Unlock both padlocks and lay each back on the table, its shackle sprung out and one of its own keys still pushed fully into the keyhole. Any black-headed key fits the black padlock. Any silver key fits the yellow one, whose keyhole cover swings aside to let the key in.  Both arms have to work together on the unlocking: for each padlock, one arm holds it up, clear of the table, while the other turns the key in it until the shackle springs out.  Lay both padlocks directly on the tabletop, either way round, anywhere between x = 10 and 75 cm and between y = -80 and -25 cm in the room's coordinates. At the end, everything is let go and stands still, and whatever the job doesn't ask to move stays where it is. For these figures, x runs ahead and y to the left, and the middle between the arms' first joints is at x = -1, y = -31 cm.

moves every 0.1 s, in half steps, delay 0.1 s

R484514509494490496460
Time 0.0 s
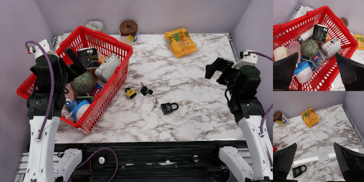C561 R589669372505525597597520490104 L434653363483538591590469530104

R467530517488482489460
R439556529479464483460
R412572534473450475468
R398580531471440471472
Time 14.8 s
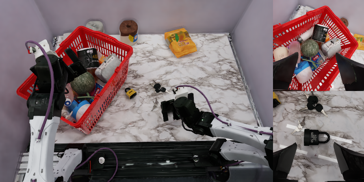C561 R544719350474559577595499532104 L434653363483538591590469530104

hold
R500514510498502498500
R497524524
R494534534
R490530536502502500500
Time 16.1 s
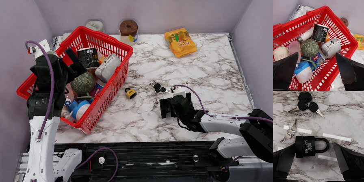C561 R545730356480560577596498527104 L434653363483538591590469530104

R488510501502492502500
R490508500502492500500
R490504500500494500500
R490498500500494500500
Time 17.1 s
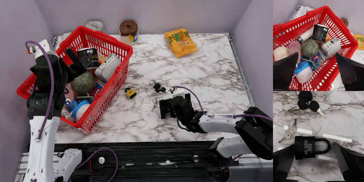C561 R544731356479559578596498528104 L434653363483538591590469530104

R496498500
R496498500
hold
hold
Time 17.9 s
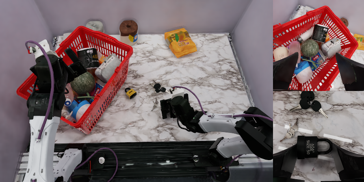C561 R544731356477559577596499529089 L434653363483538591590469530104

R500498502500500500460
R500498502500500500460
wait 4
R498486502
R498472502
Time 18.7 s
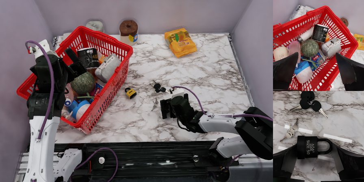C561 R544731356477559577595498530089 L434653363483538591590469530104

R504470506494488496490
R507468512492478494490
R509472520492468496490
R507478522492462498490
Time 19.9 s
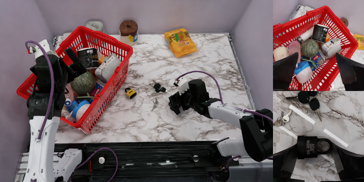C561 R554730362453570554575500567089 L434653363483538591590469530104

R491478514517452521490
R489482514517456521490
R481482511517464519490
R475482511515472517490
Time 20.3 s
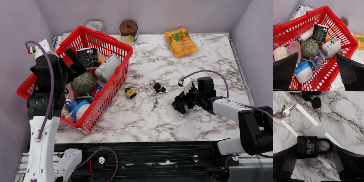C561 R557731363441566546563502578089 L434653363483538591590469530104

R475484511515480515490
R478490509511486513490
R482492509510492510490
R486496505508494510490
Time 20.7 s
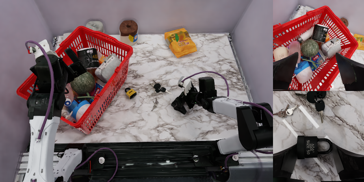C561 R555731364437563545558501581089 L434653363483538591590469530104

R488496501506494510490
R488498499504494508490
R488498495504494508490
R488498493502496508490
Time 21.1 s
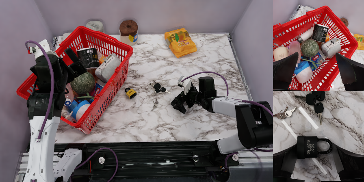C561 R555731365436562546558499582089 L434653363483538591590469530104

R488498493502496508490
R490498494502496508490
R490498494502496508490
R492498494500496506490
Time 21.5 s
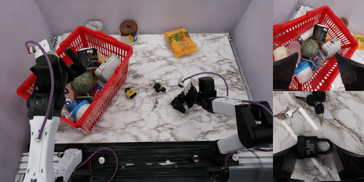C561 R554731365435560546557499582089 L434653363483538591590469530104

R494498496
hold
hold
hold
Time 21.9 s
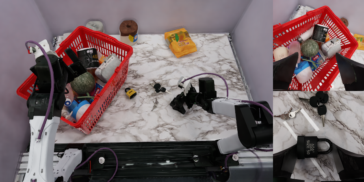C561 R553731364433559545555500583089 L434653363483538591590469530104

hold
R502500500500502500516
R502500500500502500516
R502500500500502500516
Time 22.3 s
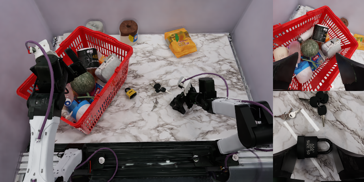C561 R553731365432558545556500583102 L434653363483538591590469530104

R504504498
R504506494
R504506494
R504506494
R504506494
R504506494
R504506496
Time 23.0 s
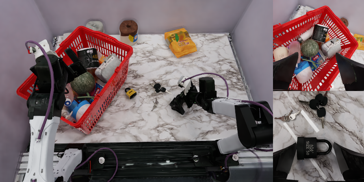C561 R553730365432557546556500583103 L434653363483538591590469530104

R504506496
R504504498
hold
hold
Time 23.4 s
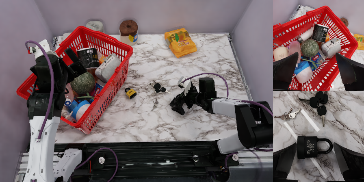C561 R553731364433559545556501583103 L434653363483538591590469530104

hold
hold
R500476502 L514498509504508504500
R500454504 L527496515508514508500
R500412504 L553492526515526515500
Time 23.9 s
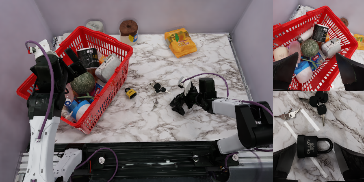C561 R554731363433559545556502583103 L434653363483538591590469530104

R497376512 L574492535521536521500
R485388511492514496500 L584488536527542525500
R478424499478528491500 L587480534531540527500
R469480487462548488500 L589470528537540526500
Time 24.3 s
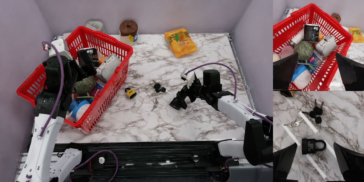C561 R553714366435558549559498581103 L445655368497532595596476511104

R465512480457560488500 L593462520539540524500
R468514491464574488500 L590462512541538522500
R470506505474584491500 L590460506543536520500
R471500511484588493500 L592460496545536518500
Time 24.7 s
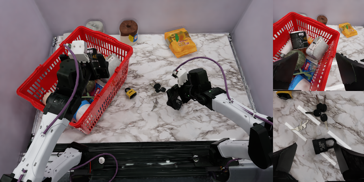C561 R546714361450571550575506566103 L460653370516520597598487487104

R473496511492592498500 L595460488545536516500
R482496509498592500500 L591456480547534514500
R488496505500594502500 L589456472547532512500
R498500504502594502500 L586456464550532510500
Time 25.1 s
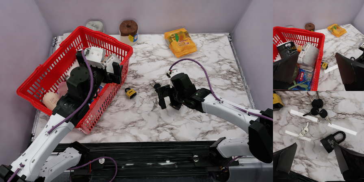C561 R540716359472576558593507535103 L476651368535506594594499465104

R506504500504592500500 L582456458550530508500
R520508497504590496500 L576456449550528506500
R530514493504588492500 L573454441550528502500
R542512492509586488500 L567454433550526500500
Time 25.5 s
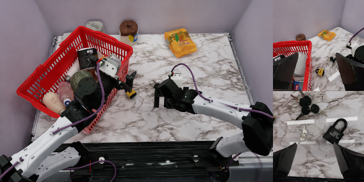C561 R539718356497578563600506497103 L491649361552491585585512449104

R548512490513584485500 L559456429550526496500
R552506490517576481500 L549458428546522494500
R550498494521566479500 L539460432544520492500
R544490498521552481500 L525462443536514492500
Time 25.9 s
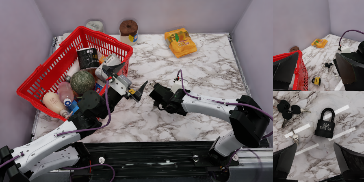C561 R544722354524577559592500462103 L502646351565476572576524440104

R536486502521538483500 L514466457528508491500
R526484505517524487500 L503472474520504493500
R518484509515514489500 L499482484512502495500
R510486510511506488500 L494492494508500498500
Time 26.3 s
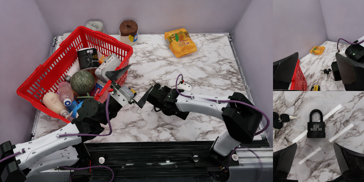C561 R548722353539572558583500445103 L505642345568464564574529439104

R506486510508504490500 L496498494
R504488510506502490500 L498502496
R502488510506500490500 L498502496
R502490508506500490500 L498504496
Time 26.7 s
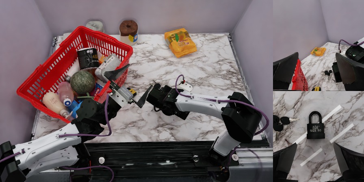C561 R548722354540571558582500443103 L505641344567463564574530440104

R504494504504498492500
R504496502
hold
hold
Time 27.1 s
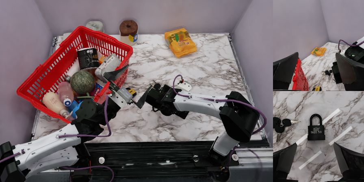C561 R549721354543567560583498444103 L504641344567463564574530440104

hold
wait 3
R504512506498500502495
R508522510498498502495
R511532517498498500495
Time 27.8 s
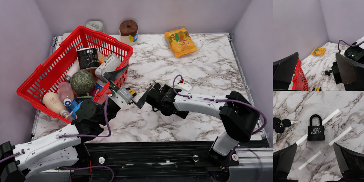C561 R549721355543567560583498444101 L504641344567463564574530440104

R517542517
R516538511
R512536509
R508534506
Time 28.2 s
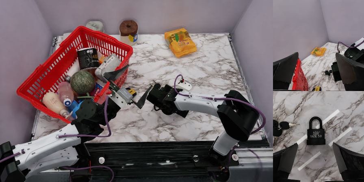C561 R550724357543567560583497444098 L504641344567463564574530440104

R508534504
R510536504
R508530502
R506530500
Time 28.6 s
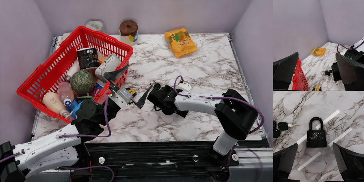C561 R551727358543567561583497445098 L504641344567463564574530440104

R506530498
R508532496
R508528494
R508522494
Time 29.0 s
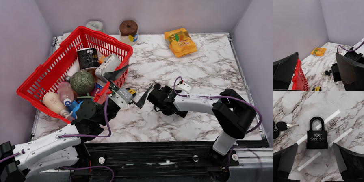C561 R551729359542567561583498445098 L504641344567463564574530440104

R508518496
R508516494
R508516494
R508514494
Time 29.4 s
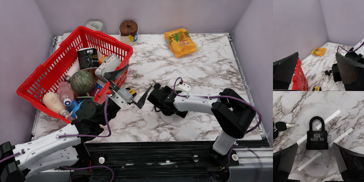C561 R551730359542567561583498445098 L504641344567463564574530440104

R502510496
R498506498
R496504498
R498502498
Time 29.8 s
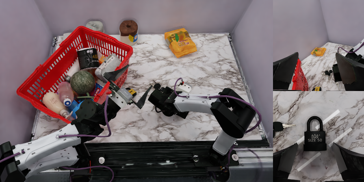C561 R552731358543567561583497445098 L505641344567463564574531440104

hold
hold
hold
R500500498500500502460
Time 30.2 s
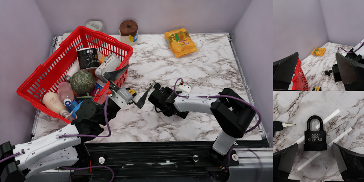C561 R552731358542568560583497445098 L505641344567463564574531440104

R500500498500500502460
R500500498500500500460
R502498498500500500460
R504498498500500500460
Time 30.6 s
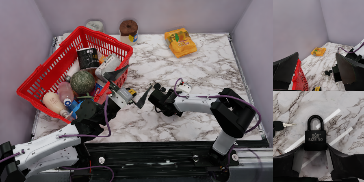C561 R551732358542568560583498445057 L505641344567463564574531440104

R502498498500500500460
R502498498500500500460
hold
hold
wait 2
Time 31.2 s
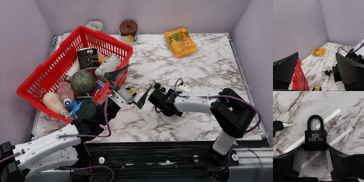C561 R551732358542568561583498445057 L505641344567463564574531440104

R502474496496496498490 L502506496
R500450496494494498490 L504512490500500502500
R497434486478474495490 L507524482500502506500
R491420482470458495490 L503530478500500508500
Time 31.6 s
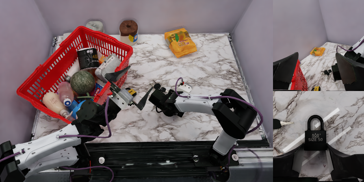C561 R553730355542571557585492448057 L506643342570464562571532438104

R481416483464442496490 L499532476500500508500
R479422481462434496490 L497532478502498508500
R479434477462426494490 L499534480502498508500
R481440475464420494490 L501538484502498510500
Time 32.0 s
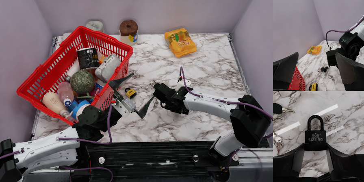C561 R553722351530580552594484471057 L508648337574467559568535435104

R479440477470416497490 L503536486502500510500
R477434481474414501490 L501532486504500508500
R473430487482410505490 L503530486504502506500
R470430489486408509490 L507532484504504506500
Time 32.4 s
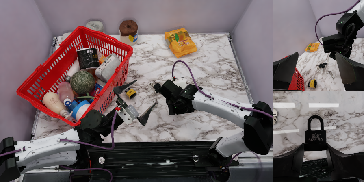C561 R553717344515589543597478511057 L510655334578472557563539433104

R468430491491408512490 L507528486504504504500
R468430493495406512490 L509524486506506502500
R464428496501406514490 L511524484506506502500
R462426496505404516490 L513524483506508502500
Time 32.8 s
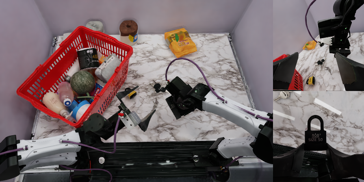C561 R553711339497593536584483551057 L511662331581476554559543431104

R460424498511404519490 L515524479506510502500
R456422498515404521490 L513524481508512502500
R454420498521404523490 L511522480508512500500
R452418498525404525490 L511520478508512500500
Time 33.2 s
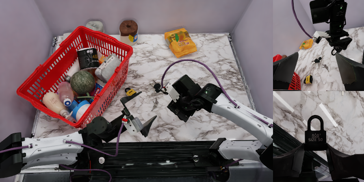C561 R553704335477593528551487585057 L514670328585481549552547428104

R448414498531404529490 L511520476508512500500
R446412498535406530490 L511518474508512500500
R442408495541406532490 L509518476506512500500
R440404493542406534490 L509518478506512500500
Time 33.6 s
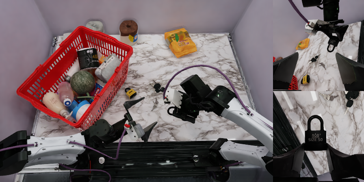C561 R551698332459589522513482597057 L516677324589485543545550426104

R436400489546408536490 L511518478506514500500
R435396485548410538490 L513520479506514500500
R431398481550416538490 L517508483506512498500
R429400479548420538490 L521496489506508494500
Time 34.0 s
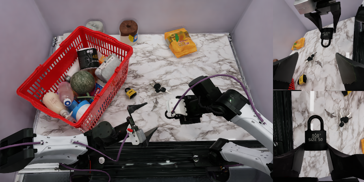C561 R548692329445582517482469593057 L518683322592489538538553424104

R427416483539440532490 L518482497506504490500
R425430487529456529490 L514474501507502488500
R432438493521472525490 L508466502505500488500
R444440505517484525490 L504462502505500486500
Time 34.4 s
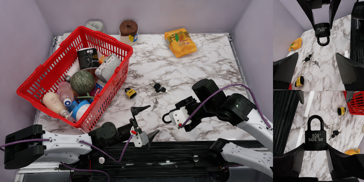C561 R544688325437577510461457581057 L521687321593492535534554423104

R451442514515492525490 L502464502505500488500
R457442518515494525490 L502464502505500488500
R457442518515494525490 L502466502505500488500
R459444518513494525490 L502466504505498488500
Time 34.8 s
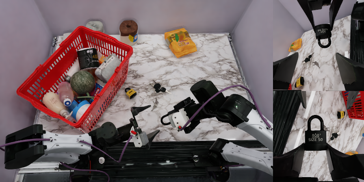C561 R542687324436576509459456580057 L521686321593491535534554423104

R461446516513494523490 L502468504504498490500
R465452514511494521490 L502474504502498492500
R474470509507496514490 L502480504502498494500
R484488505502498508490 L502484504
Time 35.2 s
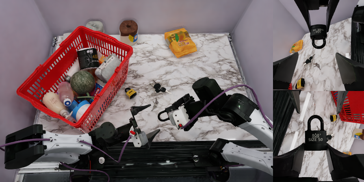C561 R538681326429569512462448576057 L521684321593487534536554424104

R494498502 L502488504
L500494502
R502504500
R504504500 L500504500
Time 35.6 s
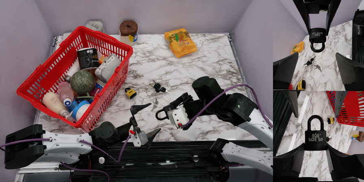C561 R537680326428568511462447576057 L521682321593485534537554424104

R504504500 L500504500
R504504502 L500504500
R502504500 L500504500
L500504500
L500504500
L500504500
L500504500
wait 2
L500504500
hold
L510500502500502498500
L518498503500504496500
L526494505500506492500
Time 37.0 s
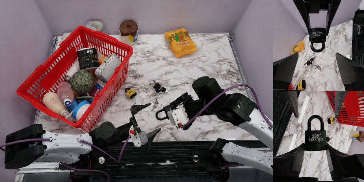C561 R537680326428568511462447576057 L521682321593485535537554424104

L528480505501506486500
L532468507501506484500
L536456510503504482500
L538458512501504484500
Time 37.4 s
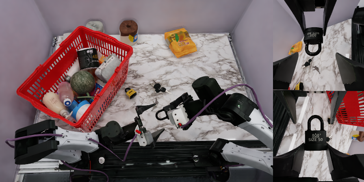C561 R537680326428568511462447576057 L527683322593486533535554424104

L532468511501504488500
L526476509498504490500
L516480507498502492500
L514482507498502492500
